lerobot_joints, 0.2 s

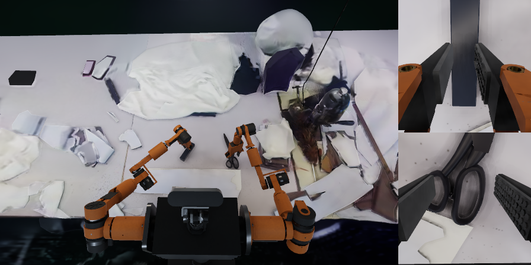R joints 146 -88 -111 -54 19 107 -7, 528 -219 51, 0 -1 -100, 40 -92 1, 58. L joints -129 -101 141 -62 -20 86 -20, 592 91 66, 16 -9 -98, -51 -86 0, 21. Camera -143 -28 1472, 52 2 -85, 0 -100 -2
{"right_j1.pos": 145.8, "right_j2.pos": -87.8, "right_j3.pos": -111.5, "right_j4.pos": -54.4, "right_j5.pos": 19.4, "right_j6.pos": 107.2, "right_j7.pos": -7.1, "right_grip.pos": 80, "left_j1.pos": -129.3, "left_j2.pos": -100.8, "left_j3.pos": 141.4, "left_j4.pos": -62.3, "left_j5.pos": -20.4, "left_j6.pos": 85.9, "left_j7.pos": -20.3, "left_grip.pos": 30}

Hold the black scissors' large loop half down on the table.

{"right_j1.pos": 145.6, "right_j2.pos": -87.1, "right_j3.pos": -111.4, "right_j4.pos": -55.0, "right_j5.pos": 19.8, "right_j6.pos": 107.4, "right_j7.pos": -8.3, "right_grip.pos": 82, "left_j1.pos": -129.3, "left_j2.pos": -100.8, "left_j3.pos": 141.4, "left_j4.pos": -62.3, "left_j5.pos": -20.4, "left_j6.pos": 85.9, "left_j7.pos": -20.3, "left_grip.pos": 32}
